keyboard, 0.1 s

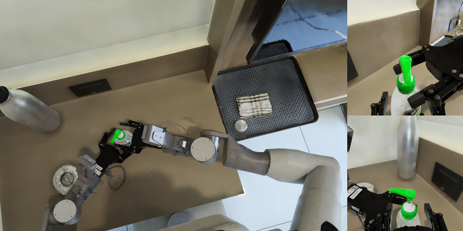R -157 820 157, -95 25 21, 21 0 98, 58. L -161 860 155, 54 20 82, 83 0 -55, 70. Camera 1022, 0 97 26, 100 0 0

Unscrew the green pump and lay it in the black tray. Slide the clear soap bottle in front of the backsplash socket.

R> x41 L> x41
